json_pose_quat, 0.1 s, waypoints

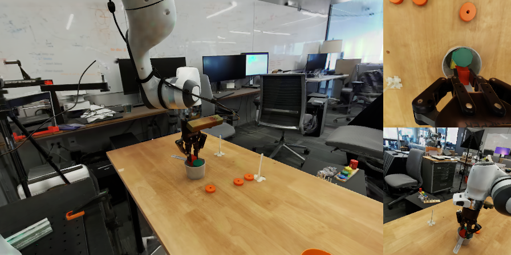R 559 237 76, 0 0 -100, -100 -3 0, 28. Camera 207 -354 425, 49 82 -31, 85 -53 -5
{"arm": {"position": [0.559, 0.237, 0.076], "rotation": [0.000, -0.718, 0.696, -0.003], "gripper": 0.028}}

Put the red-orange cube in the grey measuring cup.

{"arm": {"position": [0.561, 0.237, 0.077], "rotation": [0.001, -0.722, 0.692, -0.001], "gripper": 0.036}}
